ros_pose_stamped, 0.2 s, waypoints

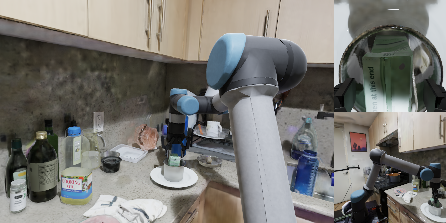R 587 -306 121, -1 1 -100, -75 -66 0, 58. Camera 83 460 475, 58 -80 -17, -80 -60 6
pose: {position: {x: 0.5869, y: -0.3061, z: 0.1208}, orientation: {x: -0.912, y: 0.410, z: 0.005, w: 0.001}}
gripper: {position: 0.0582}

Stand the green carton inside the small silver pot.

pose: {position: {x: 0.5869, y: -0.3060, z: 0.1816}, orientation: {x: -0.912, y: 0.410, z: 0.002, w: 0.000}}
gripper: {position: 0.0583}
